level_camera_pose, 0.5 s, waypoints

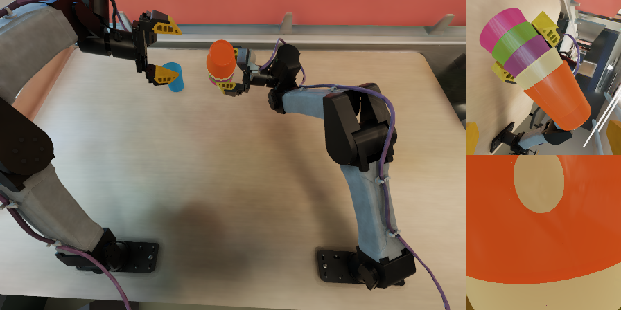R -39 395 452, -99 -10 10, 14 -48 87, 72. L -146 311 413, 93 34 16, 28 -92 29, 92. Camera 559, -1 91 41, 100 1 0
R490599363401490510514452587072 L463578353593534516528408529092

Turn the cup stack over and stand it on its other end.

R499613364405504530530496595067 L455588358583547531551414495093
